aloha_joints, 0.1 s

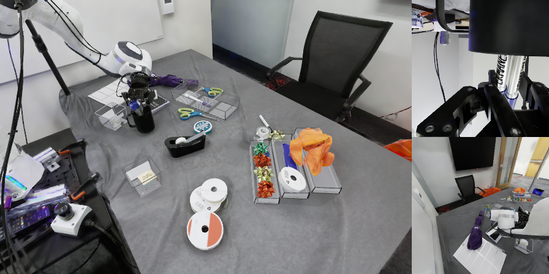R joints 61 63 -41 -95 -10 83 136, 433 26 143, -49 -85 -20, 87 -50 -3, 31. Camera 268 -724 632, 39 62 -68, 82 -57 -6
[1.063, 1.091, -0.723, -1.666, -0.167, 1.450, 2.371, 0.35]

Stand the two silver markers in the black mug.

[1.065, 1.107, -0.722, -1.656, -0.155, 1.458, 2.398, 0.51]
